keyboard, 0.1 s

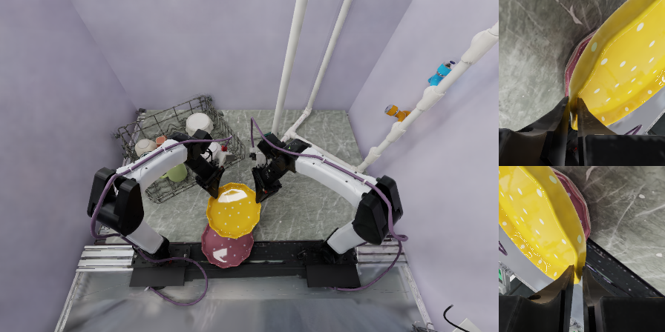R 47 702 292, -48 87 -12, 79 49 38, 8. L -112 730 320, 52 83 -20, 59 -52 -61, 9. Camera 855, 2 86 52, 100 -2 0

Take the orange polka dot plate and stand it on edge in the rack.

R> z20 L> x9
